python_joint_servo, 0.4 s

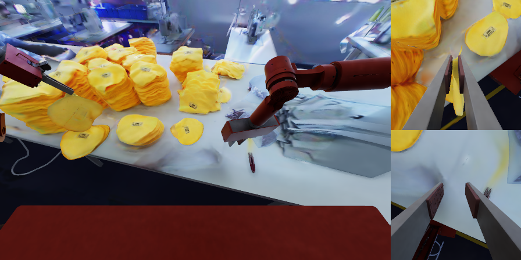R joints 15 80 -12 -95 93 74 71, 419 -163 117, 21 8 -97, 23 -97 -3, 34. L joints -160 -52 110 -74 -66 114 31, 574 513 264, 28 -34 -90, -76 -65 1, 8. Torso joints 560. Base. Head 0 51. Camera 113 1 581, 63 0 -78, 0 -100 0
right.servo_j([0.269, 1.389, -0.207, -1.654, 1.616, 1.292, 1.245])
right.gripper.move(0.034)
left.servo_j([-2.796, -0.911, 1.928, -1.293, -1.160, 1.985, 0.539])
left.gripper.move(0.008)
torso.move(0.560)
base.move(0.000, 0.000, 0.000)
head.move(0.000, 0.899)

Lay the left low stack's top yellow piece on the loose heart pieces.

left.servo_j([-2.889, -1.198, 1.917, -1.257, -0.986, 2.050, 0.429])
left.gripper.move(0.003)
head.move(0.000, 0.897)
